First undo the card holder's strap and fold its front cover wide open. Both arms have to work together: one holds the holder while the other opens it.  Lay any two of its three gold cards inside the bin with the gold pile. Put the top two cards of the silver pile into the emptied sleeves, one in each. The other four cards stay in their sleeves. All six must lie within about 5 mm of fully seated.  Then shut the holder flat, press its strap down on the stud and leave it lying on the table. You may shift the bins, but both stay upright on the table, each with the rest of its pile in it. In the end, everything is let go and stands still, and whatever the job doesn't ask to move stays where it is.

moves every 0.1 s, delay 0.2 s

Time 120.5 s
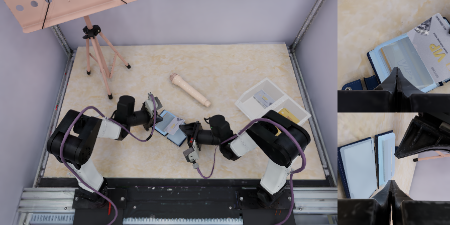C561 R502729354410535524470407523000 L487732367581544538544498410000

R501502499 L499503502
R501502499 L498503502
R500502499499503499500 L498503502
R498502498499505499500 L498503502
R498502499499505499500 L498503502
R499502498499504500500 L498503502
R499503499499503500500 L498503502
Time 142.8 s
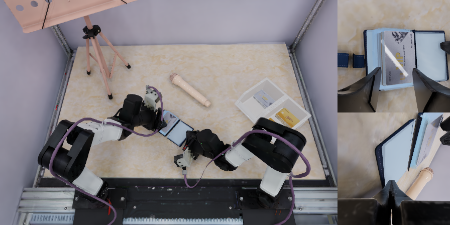C561 R510740353436557552455418535000 L486731364565560547572471437049

R502503499 L500505500
R501503499 L501502501
R501502498
R501503498
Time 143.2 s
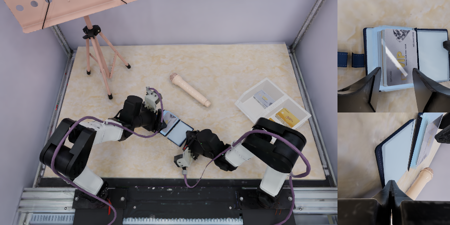C561 R510740353436557552455418535000 L486733364565560547572471437049

R501503499
R502502499
R501502499
R501503498
R501502498
R501502499
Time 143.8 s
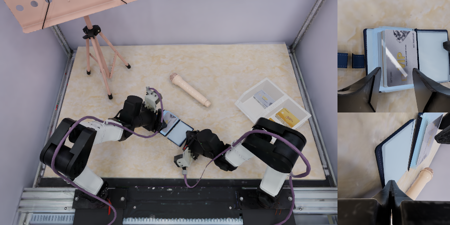C561 R510740353436557552455418535000 L487733364565560547572471437049

R501502499
R501502499
R501502499
L500502499
L500503499
L500503499
L500503499
L499503499
L499503498
L499503498
L499503498
